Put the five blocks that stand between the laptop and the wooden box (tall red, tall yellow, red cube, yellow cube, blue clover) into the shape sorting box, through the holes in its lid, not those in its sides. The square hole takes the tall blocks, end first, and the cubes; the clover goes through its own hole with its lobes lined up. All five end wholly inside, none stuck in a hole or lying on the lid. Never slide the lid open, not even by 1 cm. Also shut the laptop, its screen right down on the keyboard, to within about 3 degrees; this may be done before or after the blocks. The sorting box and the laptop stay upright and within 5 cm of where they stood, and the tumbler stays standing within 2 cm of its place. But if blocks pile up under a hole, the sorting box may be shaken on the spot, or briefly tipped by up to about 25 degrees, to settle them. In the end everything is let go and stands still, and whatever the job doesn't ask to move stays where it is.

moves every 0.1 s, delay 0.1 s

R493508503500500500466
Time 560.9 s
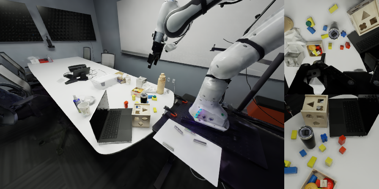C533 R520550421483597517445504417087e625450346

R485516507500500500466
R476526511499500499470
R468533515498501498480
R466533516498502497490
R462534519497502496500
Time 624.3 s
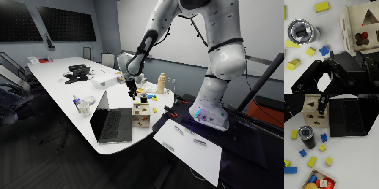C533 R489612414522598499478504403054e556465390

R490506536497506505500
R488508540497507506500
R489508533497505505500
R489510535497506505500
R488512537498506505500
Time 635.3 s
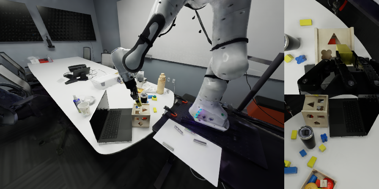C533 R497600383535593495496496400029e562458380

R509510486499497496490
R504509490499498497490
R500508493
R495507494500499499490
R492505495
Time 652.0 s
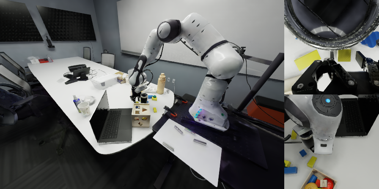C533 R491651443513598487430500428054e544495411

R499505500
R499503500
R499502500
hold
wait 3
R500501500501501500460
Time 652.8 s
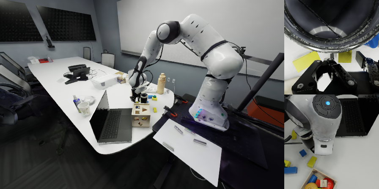C533 R491653443512598487430500428054e544496411

R500500500501501500460
R500500500500501500460
R500500500500501500460
R501499500500501499469
R501499500500501499471
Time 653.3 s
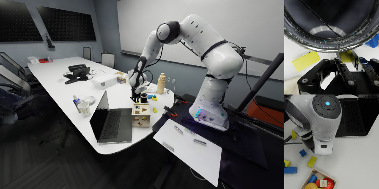C533 R490653443512598487430499429029e544496411

R501499500500500499471
R501499500500500499471
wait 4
R499488500
R498477501
R496457502500498500490
R495439502500496500490
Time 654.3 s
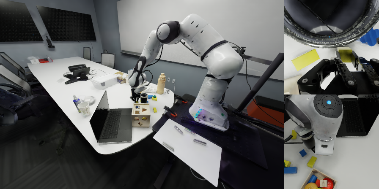C533 R489651443512599488430500429029e544495411

R495423501499491499490
R497413499498486499490
R501409493498482499490
R505410489498479499490
R513419472498479499490
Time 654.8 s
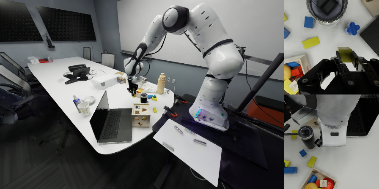C533 R483625445513598488437499422029e549482406

R519428458498478499490
R525450449499480499490
R529467447500482499490
R531480448500484499490
R528488461500487499490
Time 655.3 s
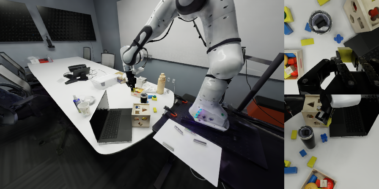C533 R484604429517598489455497411029e558466396

R526492463500487500490
R525494463501487501490
R524496459501486501490
R521496466501487502490
R521495465501487502490
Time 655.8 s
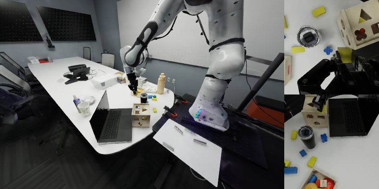C533 R490603413521597489466497406029e562461390

R521495464501487502490
R522495460501486502490
R519495467502487503490
R520496466502487503490
R521498465501487503490
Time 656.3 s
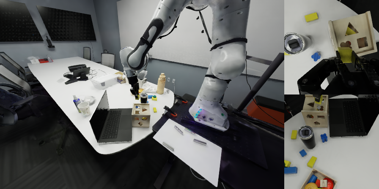C533 R495603399522597491477496403029e564458384

R522499461501486502490
R519499469501488502490
R518502470501488503490
R516505473501488503490
R516507474501489503490
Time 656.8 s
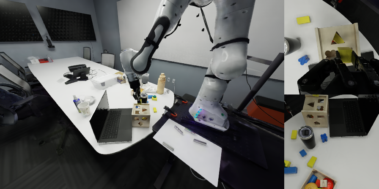C533 R499605385524597492488495401029e566455380

R513505482501491503490
R511508488501492503490
R508510494501492503490
R507512496501493502490
R503512497501494503490
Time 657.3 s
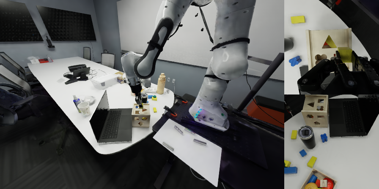C533 R502607379524597494495495400029e565455378

R499512498501495503490
R496512500502496503490
R496511501502497503490
R494510502502498503490
R492510503502499503490
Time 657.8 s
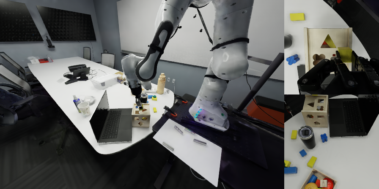C533 R501610378523597496498496400029e563457379

R493509503502499503490
R494507503501499502490
R496506503
R496504503
R497504503
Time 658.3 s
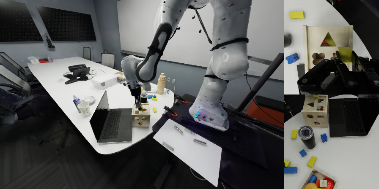C533 R500611378522597496498496400029e562457379

R497504503
R498503502
R499503501
hold
hold
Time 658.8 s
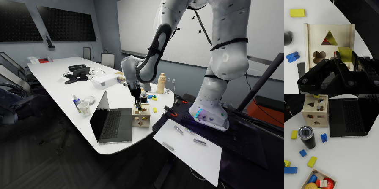C533 R500612378521598497499497400029e561458379

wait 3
R498502501
R496506501501500501490
R493509501
R492511500
R491512500
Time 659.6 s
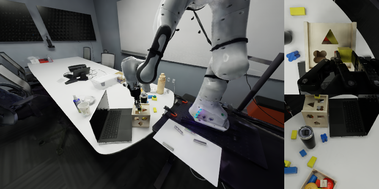C533 R498614379520598498499498400029e560459380

R491511500500500501490
R491510500
R493509500
R494507500501500501490
R494506501
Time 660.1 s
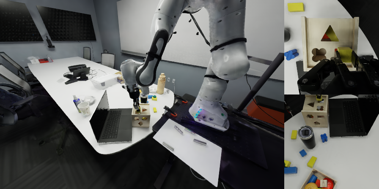C533 R496618379519598498499498400029e557461381

R494505500
R495504500
R495504501501500501490
R495503501
R497504501
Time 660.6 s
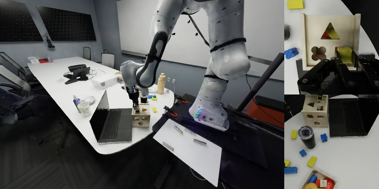C533 R495619379518598500500500400029e555462381

R497504500
R498505500
R498505501
R498505501
R497505501
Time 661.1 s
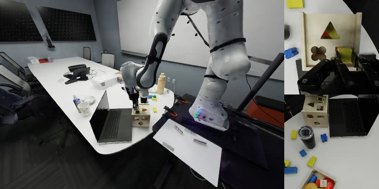C533 R495620379517598500500500400029e554463381

R497504500
R497503500
R498502500
R498501500
R498500501
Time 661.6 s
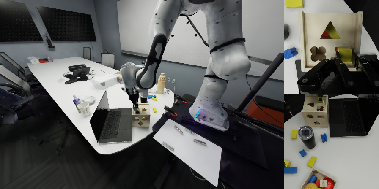C533 R495621379517598500500500400029e554463381

R498500501
hold
hold
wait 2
R501500500500500500514
R501500500500500500511
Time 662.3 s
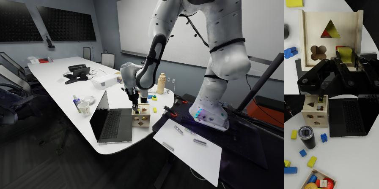C533 R494621379517599500499500400029e553464381

R501500500500500500511
hold
hold
hold
hold
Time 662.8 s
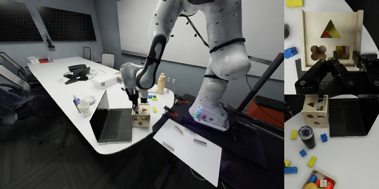C533 R494621379517599500499500400040e554463381

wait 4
R500489504
R500478508
R498461518500497501500
R499444526500494502500
R499436540499491502500
R501433550499489503500
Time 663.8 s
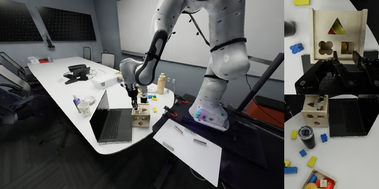C533 R491612386514599502503501400040e559460381

R503447551498490502500
R505462548498490502500
R504475543497491501500
R503485530497492500500
R501493531497493500519
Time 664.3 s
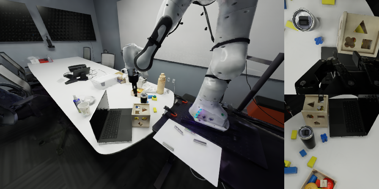C533 R491599404510599504512503401040e569454382

R498499534497492500519
R496503540496491501516
R495505533496493501507
R494518530496493501500
R492528526497492502500
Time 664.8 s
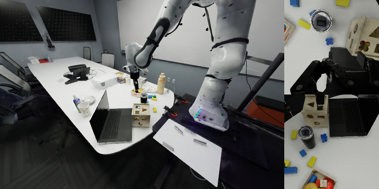C533 R492599418508600504519502402059e569456386

R490537526497491503500
R491532521497492503500
R492537517498492503500
R492540513498492503500
R492545510498491503500
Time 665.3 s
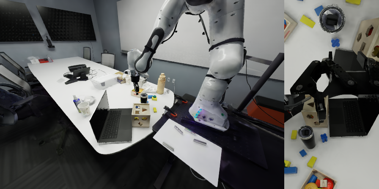C533 R491612425506600502526501403060e562463394

R493538507498492503500
R493540506498492503500
R493541506498492504500
R493543506499491504500
R493537506499492503500
